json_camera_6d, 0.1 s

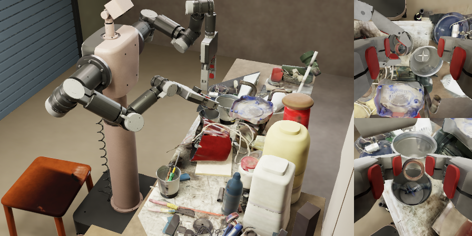R 184 -80 2153, 66 20 72, 59 46 -67, 45. L 162 -182 2139, 2 79 61, 40 -56 72, 100. Camera 1310, 0 -83 -56
{"right": {"position": [0.184, -0.080, 2.153], "rotation": [0.463, -0.866, -0.188, 0.588, 0.459, -0.666], "gripper": 0.045}, "left": {"position": [0.162, -0.182, 2.139], "rotation": [-0.916, -0.233, 0.326, 0.400, -0.564, 0.722], "gripper": 0.100}}

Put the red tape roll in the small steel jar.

{"right": {"position": [0.184, -0.080, 2.153], "rotation": [0.464, -0.866, -0.188, 0.588, 0.460, -0.666], "gripper": 0.044}, "left": {"position": [0.162, -0.182, 2.139], "rotation": [-0.916, -0.234, 0.327, 0.401, -0.563, 0.722], "gripper": 0.100}}
